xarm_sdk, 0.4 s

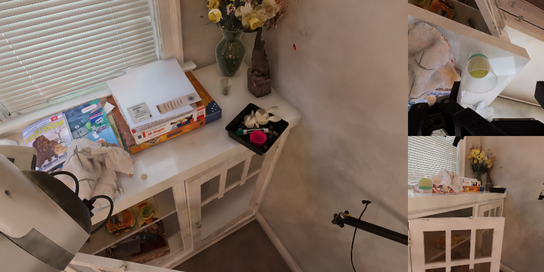R 691 119 630, 38 8 -92, -16 99 2, 88. Camera 307 4 1153, 45 -43 -78, -69 -72 1
arm.set_servo_cartesian([691.4, 118.7, 629.5, 178.7, 23.0, -171.1])
arm.set_gripper_position(847)

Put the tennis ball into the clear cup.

arm.set_servo_cartesian([684.2, 107.8, 619.7, 179.5, 23.9, -171.5])
